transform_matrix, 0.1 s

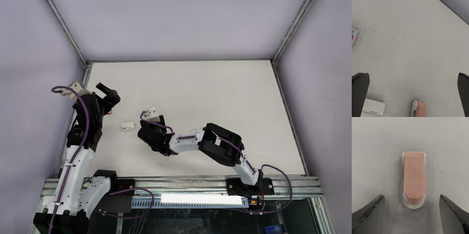R 299 133 48, 91 22 -36, 25 -97 3, 55. L 307 304 261, 92 20 -34, 35 -80 49, 88. Camera -161 10 946, 48 1 -88, 0 -100 -1
right matrix: 0.343 0.250 0.906 0.299 0.117 -0.968 0.223 0.133 0.932 0.029 -0.361 0.048; gripper: 0.055
left matrix: 0.171 0.349 0.922 0.307 0.570 -0.798 0.196 0.304 0.804 0.492 -0.335 0.261; gripper: 0.088

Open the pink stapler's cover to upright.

right matrix: 0.343 0.268 0.900 0.306 0.113 -0.963 0.244 0.136 0.932 0.018 -0.361 0.049; gripper: 0.054
